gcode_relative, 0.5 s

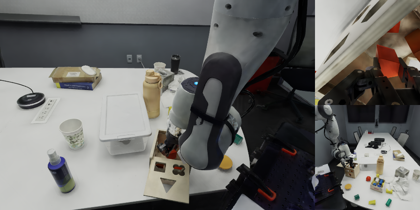R 444 139 83, 21 -10 -97, 17 98 -6, 32. Camera 180 496 611, 57 -59 -58, -70 -72 4

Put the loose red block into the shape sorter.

G91 G1 X-1.0 Y-0.7 Z-3.8 A0.0 B0.0 C0.0 S0.0
